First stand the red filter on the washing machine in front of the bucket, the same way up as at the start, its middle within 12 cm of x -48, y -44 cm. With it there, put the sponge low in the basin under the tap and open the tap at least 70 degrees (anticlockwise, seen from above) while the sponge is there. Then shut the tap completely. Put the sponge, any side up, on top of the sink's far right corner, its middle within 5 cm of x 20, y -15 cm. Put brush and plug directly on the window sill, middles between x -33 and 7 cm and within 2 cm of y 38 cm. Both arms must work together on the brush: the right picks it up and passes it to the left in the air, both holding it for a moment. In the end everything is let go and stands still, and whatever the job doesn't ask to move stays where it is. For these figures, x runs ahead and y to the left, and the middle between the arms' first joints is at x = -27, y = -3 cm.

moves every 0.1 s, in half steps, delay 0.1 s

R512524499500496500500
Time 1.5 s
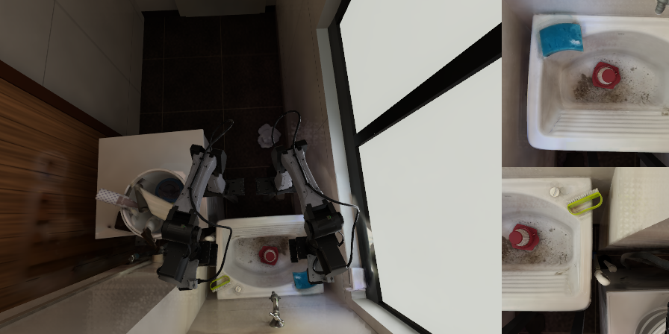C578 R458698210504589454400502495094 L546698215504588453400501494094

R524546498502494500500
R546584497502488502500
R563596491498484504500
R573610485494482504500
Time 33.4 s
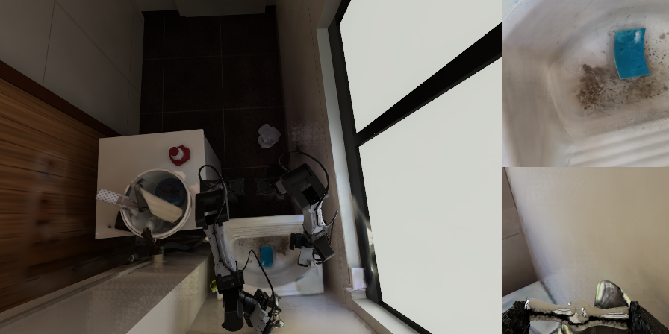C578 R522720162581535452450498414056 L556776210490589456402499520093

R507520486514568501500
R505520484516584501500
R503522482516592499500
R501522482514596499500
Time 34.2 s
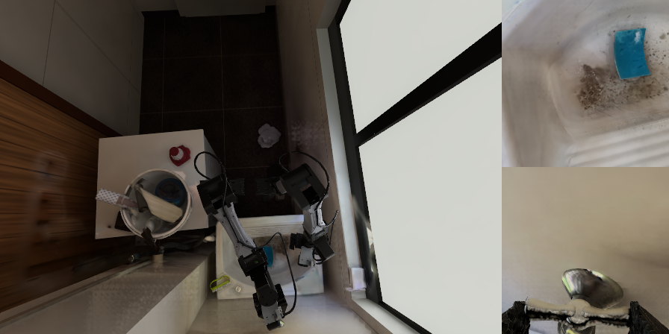C578 R522720162527543414404501470056 L556776210490589456402499520093

R491522483508590501500
R491522483506580500500
R491522485504570500500
R495522488504552500500
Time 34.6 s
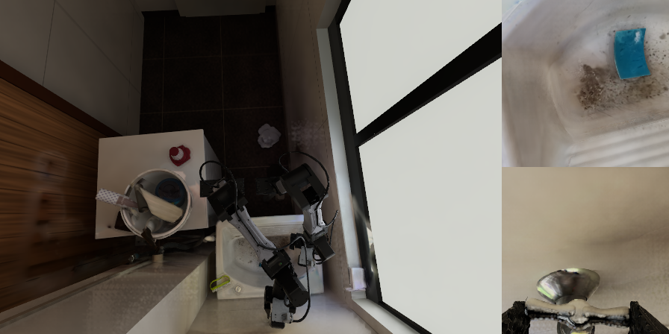C578 R522720162486547413401499516056 L556776210490589456402499520093

R495522488504540500500
R497522488504530500500
R497522488504524498500
R497522488504518498500
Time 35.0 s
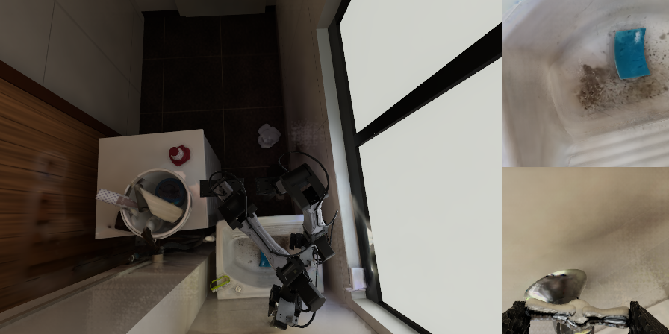C578 R522720162467547418407498537056 L556776210490589456402499520093

R499522488504514498500
R497522488502512498500
R499522488502510498500
R499522488502508498500
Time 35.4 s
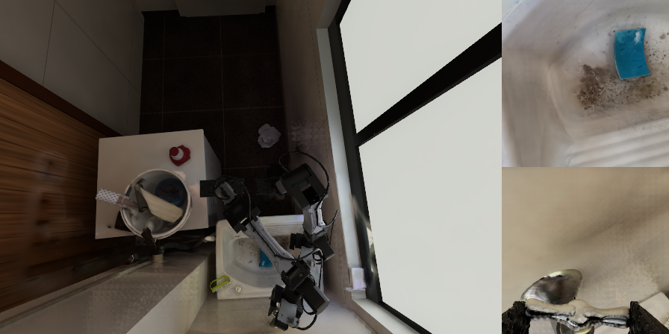C578 R522720162461548421410497543056 L556776210490589456402499520093

R499522488502510498500
R497520488500508498516
R499520488500508498516
R497514492500506498510
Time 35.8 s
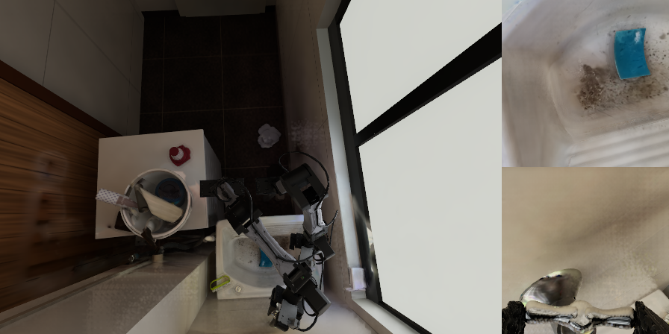C578 R522722161459548423411496545066 L556776210490589456402499520094

R496490496496504496500
R499468508494500496500
R503462516494498496500
R508456527494496496500
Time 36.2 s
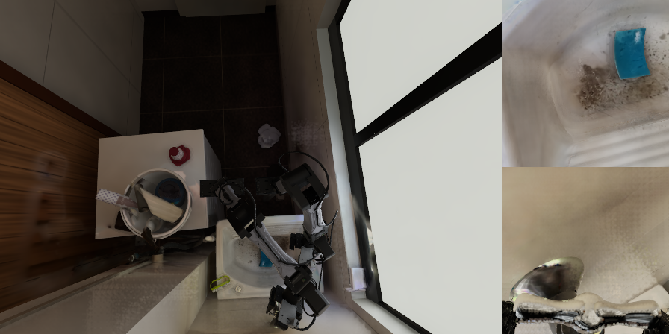C578 R522726160458549424411495546071 L556776210490589456402499520094

R513450537494494496500
R516440555494492496500
R521428574494490494500
R493438590497498490500
R459458597501506486500
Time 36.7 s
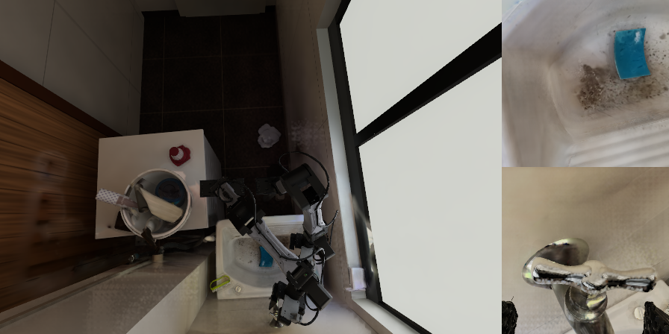C578 R525725165461550423410496543071 L556776210490589456402499520094

R407500593507522480500
R375534585514534477500
R364562576518542471500
R355576568518548467500
